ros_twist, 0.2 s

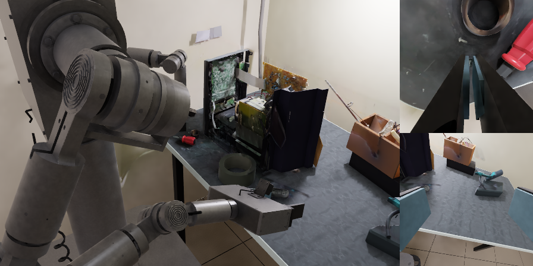R 310 -406 212, 93 0 -38, 10 -96 26, 82. L 417 223 36, 0 -1 -100, -46 -89 0, 3. Camera -144 -791 768, 45 71 -55, 84 -53 0

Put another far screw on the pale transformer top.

right_twist: {linear: {x: 0.000, y: 0.000, z: 0.000}, angular: {x: 0.00, y: 0.00, z: 0.00}}
right_gripper: {position: 0.082}
left_twist: {linear: {x: 0.000, y: -0.089, z: 0.116}, angular: {x: -0.10, y: -0.15, z: -0.04}}
left_gripper: {position: 0.001}
